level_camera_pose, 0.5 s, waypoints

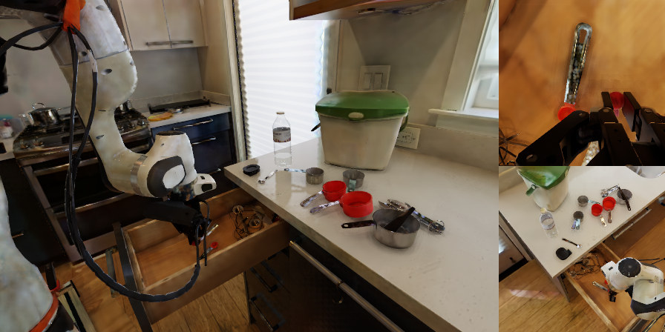R -206 500 582, 0 100 0, -94 0 34, 18. Camera 386, -3 41 91, 100 8 0
R448625396500600500406500534018

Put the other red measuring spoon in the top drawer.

R449630398499600500406500533000
